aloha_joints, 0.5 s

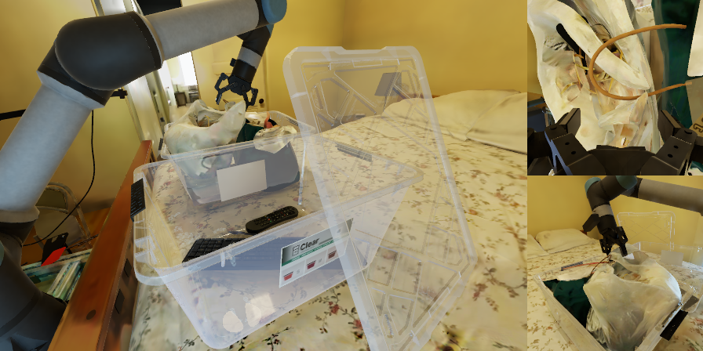R joints -155 -45 32 -51 -76 -65, 520 454 327, -49 4 -87, 87 -5 -49, 85. Camera 395 -363 467, 24 86 -46, 95 -30 -8
[-2.709, -0.793, 0.566, -0.882, -1.324, -1.132, 1.00]

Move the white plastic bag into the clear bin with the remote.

[-2.710, -0.802, 0.599, -0.894, -1.314, -1.133, 1.00]
